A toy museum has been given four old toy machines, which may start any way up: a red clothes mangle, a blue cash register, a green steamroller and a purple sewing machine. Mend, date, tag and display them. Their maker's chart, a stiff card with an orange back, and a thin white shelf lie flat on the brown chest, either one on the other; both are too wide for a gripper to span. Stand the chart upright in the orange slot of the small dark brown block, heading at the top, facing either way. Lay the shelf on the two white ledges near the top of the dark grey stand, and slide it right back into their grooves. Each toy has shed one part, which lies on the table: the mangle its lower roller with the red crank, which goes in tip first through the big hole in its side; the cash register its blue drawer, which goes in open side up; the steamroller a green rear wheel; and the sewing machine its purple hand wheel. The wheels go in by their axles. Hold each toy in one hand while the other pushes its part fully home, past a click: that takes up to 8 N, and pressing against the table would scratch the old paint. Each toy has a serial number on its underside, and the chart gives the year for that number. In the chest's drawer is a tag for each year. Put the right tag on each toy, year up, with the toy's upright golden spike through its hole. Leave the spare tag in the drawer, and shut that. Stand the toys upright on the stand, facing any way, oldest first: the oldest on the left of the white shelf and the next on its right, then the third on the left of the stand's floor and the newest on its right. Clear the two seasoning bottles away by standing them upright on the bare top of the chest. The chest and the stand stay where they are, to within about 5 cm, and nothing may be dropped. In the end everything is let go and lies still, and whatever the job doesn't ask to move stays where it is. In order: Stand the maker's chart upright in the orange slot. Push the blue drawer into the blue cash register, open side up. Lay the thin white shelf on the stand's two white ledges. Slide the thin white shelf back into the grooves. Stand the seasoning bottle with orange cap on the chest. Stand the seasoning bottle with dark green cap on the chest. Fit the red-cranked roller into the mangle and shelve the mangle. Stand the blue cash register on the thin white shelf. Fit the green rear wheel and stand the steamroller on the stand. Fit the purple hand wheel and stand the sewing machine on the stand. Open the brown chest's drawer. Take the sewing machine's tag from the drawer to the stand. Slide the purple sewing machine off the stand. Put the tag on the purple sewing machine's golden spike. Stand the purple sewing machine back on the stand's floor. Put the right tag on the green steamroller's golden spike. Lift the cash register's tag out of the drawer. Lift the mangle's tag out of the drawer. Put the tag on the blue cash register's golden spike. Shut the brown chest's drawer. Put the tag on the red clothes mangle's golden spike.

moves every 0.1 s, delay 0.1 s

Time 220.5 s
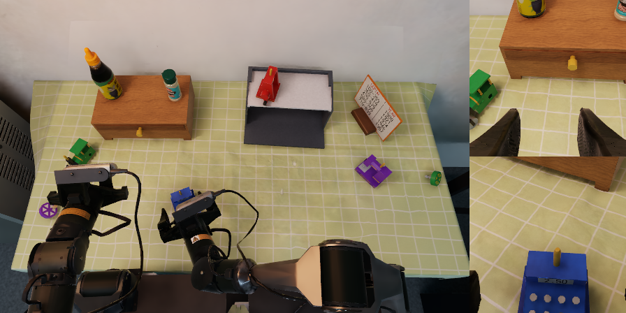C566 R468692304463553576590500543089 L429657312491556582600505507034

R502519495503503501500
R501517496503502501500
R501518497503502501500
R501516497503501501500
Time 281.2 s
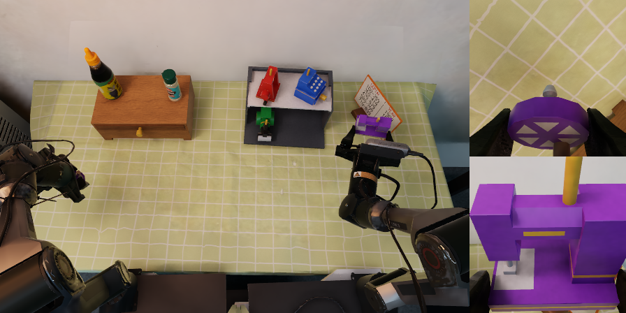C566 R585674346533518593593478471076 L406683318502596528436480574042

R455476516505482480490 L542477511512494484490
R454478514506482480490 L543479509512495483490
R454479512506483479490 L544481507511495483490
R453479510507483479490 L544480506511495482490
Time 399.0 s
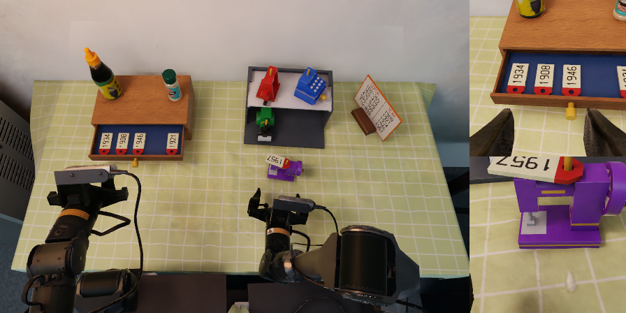C566 R530706314512552584599503484098 L429657311491556582600505507041

R504502510
R503502511
R502503510
R502504510
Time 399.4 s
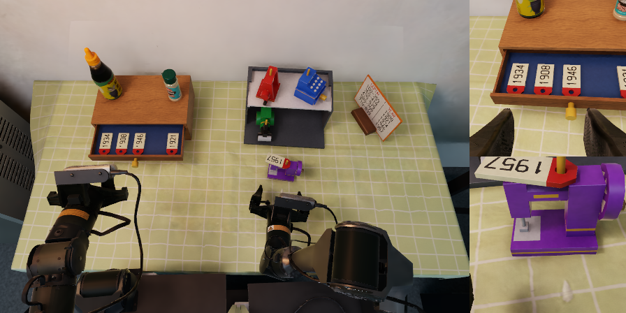C566 R532707317513551585598503483098 L429657311491556582600505507041

R502504509
R501503506
R500502504
R500501502
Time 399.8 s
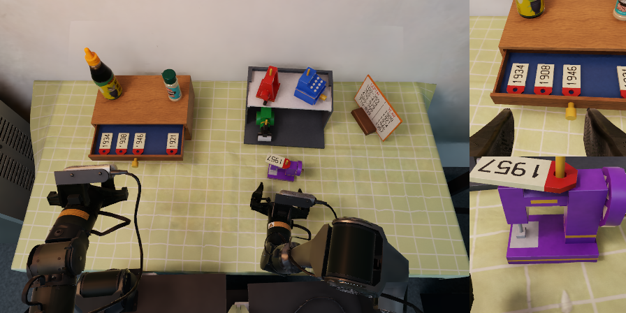C566 R532708319514551585598503483098 L429657311491556582600505507041

R500501502
hold
hold
hold
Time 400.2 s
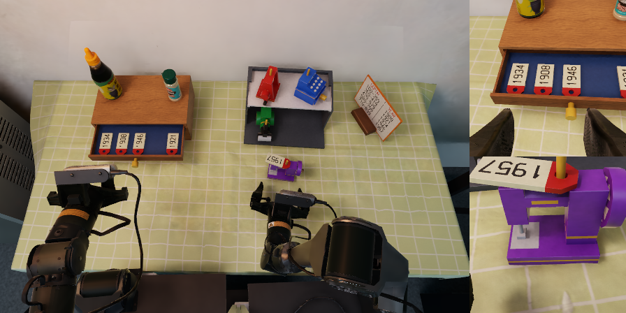C566 R532708319513550585599503483098 L429657311491556582600505507041

hold
hold
hold
hold
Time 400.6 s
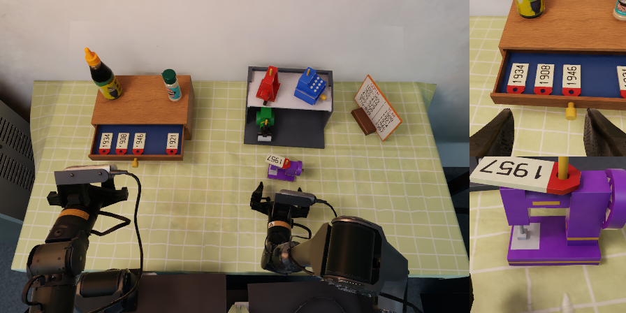C566 R532708319513550586599502484098 L429657311491556582600505507041

R501504507
R503508514501501500500
R503509518
R501508518
R498505515
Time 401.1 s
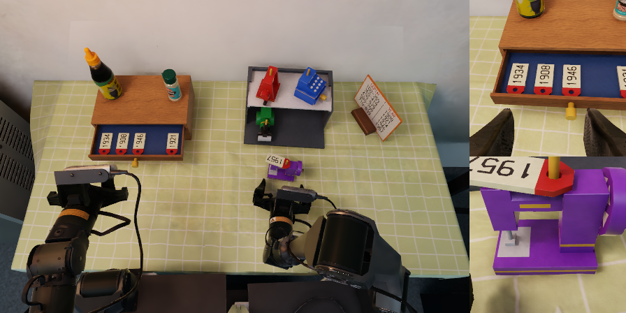C566 R534711323515550585599501483098 L429657311491556582600505507041

R496504513
R496503511
R496503510
R497503509
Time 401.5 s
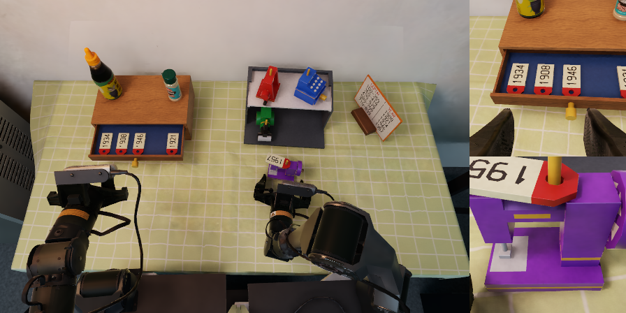C566 R535713327514550585599501483098 L429657311491556582600505507041

R496502507
R496501507
R496501507
R496500505
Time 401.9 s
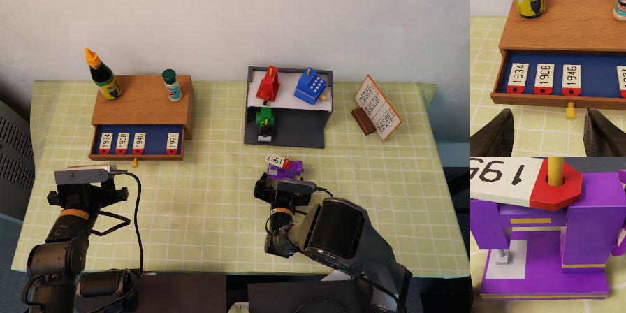C566 R535714329514550585599501483098 L429657311491556582600505507041

R496499504
R496499502
R496498502
R496498502
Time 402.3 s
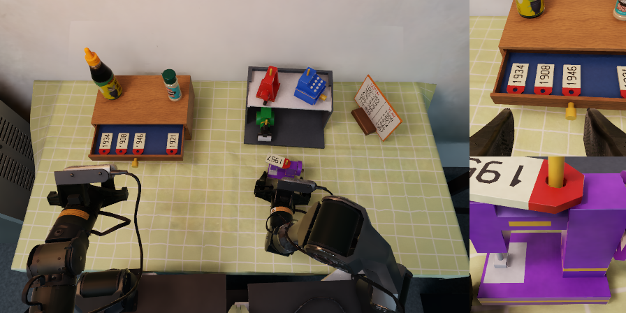C566 R535714330514550585599501483098 L429657311491556582600505507041

R496498502
R496498502
R498499501
hold
hold
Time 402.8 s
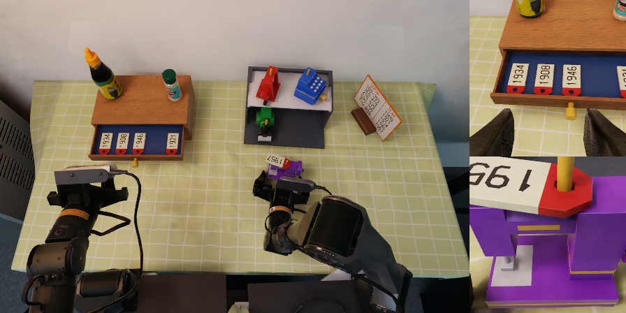C566 R534714330514550586599502483098 L429657311491556582600505507041

hold
R500500500500500500460
R500500500500500500460
R500500500500500500460
R500500500500500500460
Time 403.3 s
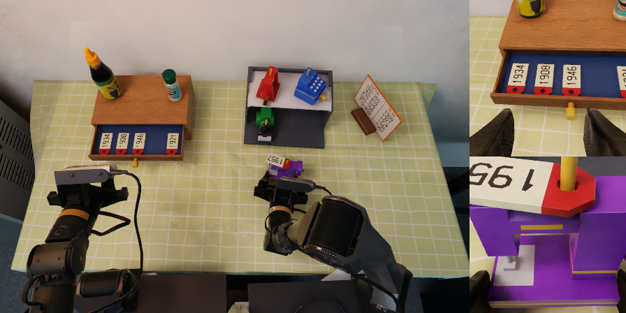C566 R534714330514550586599502483076 L429657311491556582600505507041

R500500500500500500460
R500500500500500500460
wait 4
R502491503
R504483507
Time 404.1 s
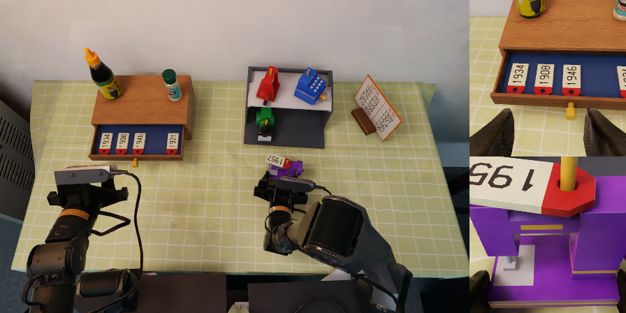C566 R534714330514550586599502483076 L429657311491556582600505507041

R512482512500498500490
R521483515501496499490
R526487517501495499490
R526490517501494499490
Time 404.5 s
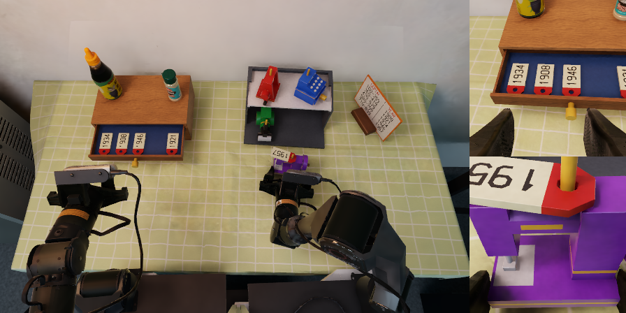C566 R539711333512552584599501485076 L429657311491556582600505507041

R524491519502494500490
R523491519502494501490
R517491524502495501490
R511492528503496501490
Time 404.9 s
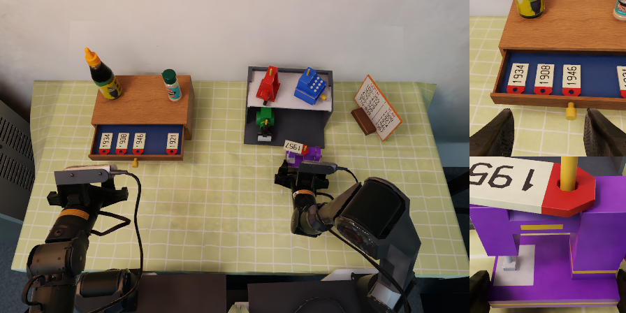C566 R548711339508554584599501490076 L429657311491556582600505507041

R505492530503497500490
R500491531504498501490
R498493524503499500490
R499494521
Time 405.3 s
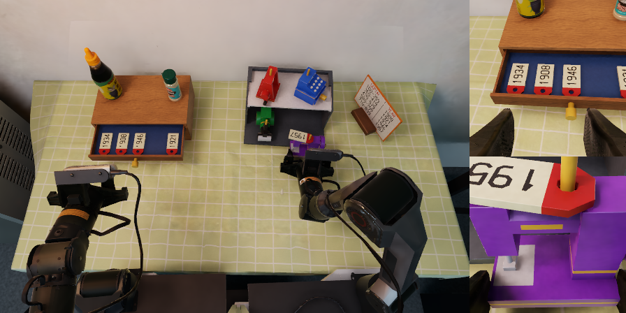C566 R551711347506554584600502491076 L429657311491556582600505507041

R499495518
R499494517503499499490
R499494516503499499490
R499494514503499499490
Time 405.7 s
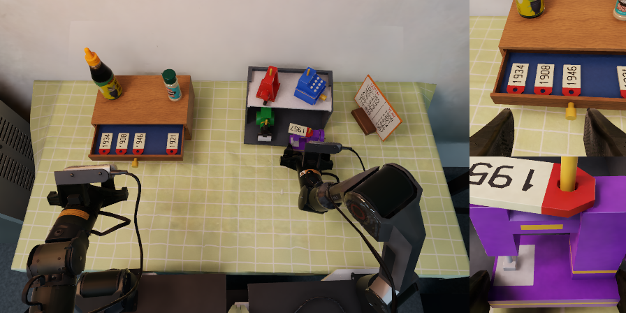C566 R551711352506554584600502491076 L429657311491556582600505507041

R499493513503499499490
R499493513503499499490
R499493513503499499490
R498493511503499499490
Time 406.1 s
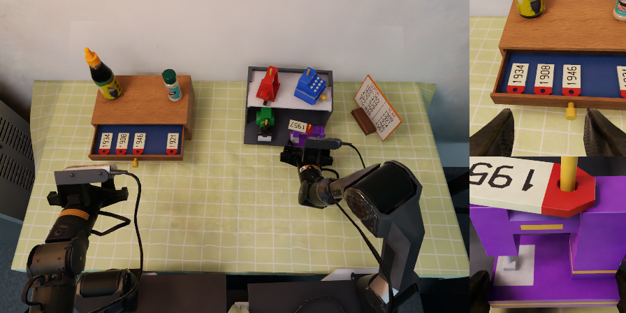C566 R552711355506554584600502492076 L429657311491556582600505507041

R498493508503499500490
R498492506503499500490
R498492505503499500490
R498492505503500500490
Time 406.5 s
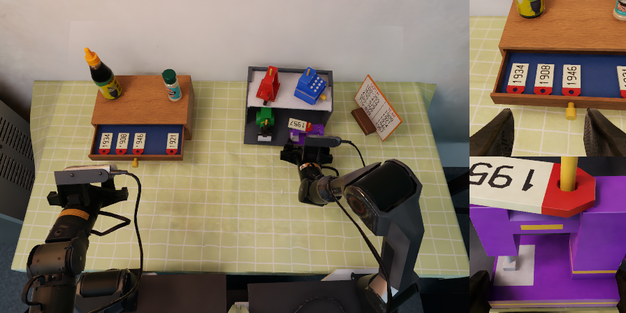C566 R552712356506554584600502492076 L429657311491556582600505507041

R498492505503500500490
R499493504503500500490
R499494503
R500495502
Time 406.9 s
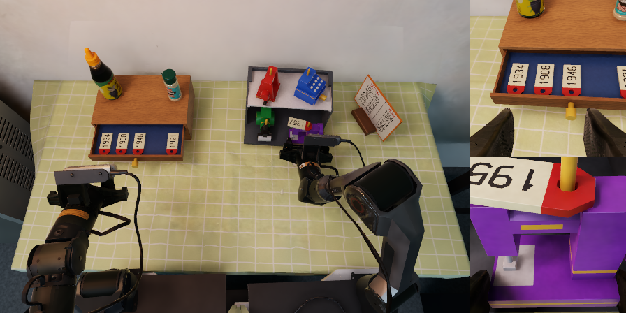C566 R551711357505554584600502492076 L429657311491556582600505507041

R500495502
R500496501
R499497501
R499498501
